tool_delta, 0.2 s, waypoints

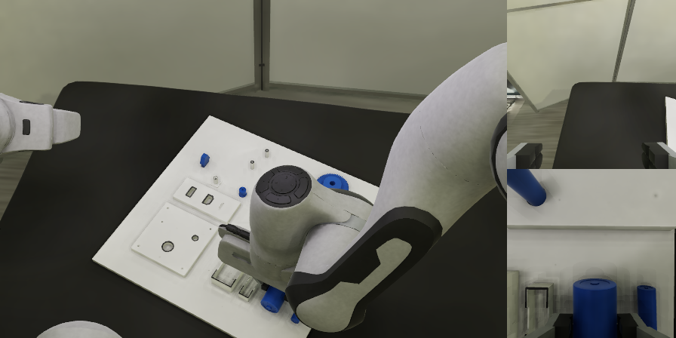R 38 920 468, 0 100 0, 88 0 -48, 32. L -359 746 678, 7 71 70, 100 0 -9, 76. Camera 955, 0 79 61, 100 0 0

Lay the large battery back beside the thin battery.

R500500500500500500514 L500500500500500500502
